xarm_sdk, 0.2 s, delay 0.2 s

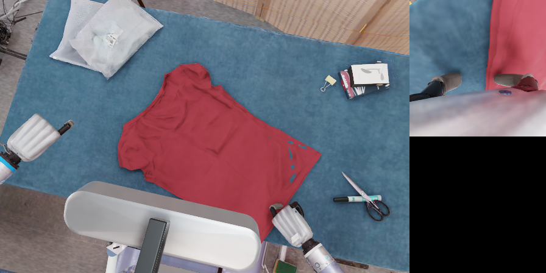R 289 -285 13, 35 -8 -93, 38 92 7, 45, tips -9 95 128, -20 136 142, -22 84 85, -39 81 76, -54 84 60. L 331 418 183, 19 -3 -98, 80 -57 17, 97, tips 9 77 142, 17 165 140, 25 83 89, 39 87 72, 55 87 60. Camera 229 -31 1093, 21 5 -98, 23 -97 0
right.set_servo_cartesian([288.7, -284.9, 13.3, 175.8, 20.5, 155.9])
right.set_gripper_position(371)
right.move_thumb(-9.0, 94.6, 128.1)
right.move_index(-19.8, 135.8, 142.3)
right.move_middle(-22.0, 83.9, 84.9)
right.move_ring(-39.2, 81.3, 76.2)
right.move_little(-54.4, 83.9, 60.2)
left.set_servo_cartesian([331.2, 417.7, 183.5, 170.0, -4.9, 55.7])
left.set_gripper_position(788)
left.move_thumb(9.4, 76.7, 141.9)
left.move_index(17.2, 165.1, 139.6)
left.move_middle(25.5, 83.5, 88.6)
left.move_ring(38.8, 86.6, 72.0)
left.move_little(55.2, 87.4, 60.3)

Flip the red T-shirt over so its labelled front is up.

right.set_servo_cartesian([289.4, -283.6, 7.9, 175.8, 20.5, 155.9])
right.set_gripper_position(98)
right.move_thumb(-6.3, 101.4, 116.7)
right.move_index(-20.0, 122.5, 139.6)
left.set_servo_cartesian([331.2, 417.5, 183.2, 170.0, -4.9, 55.7])
left.set_gripper_position(844)
left.move_thumb(9.3, 77.4, 141.5)
left.move_index(17.4, 164.4, 139.8)
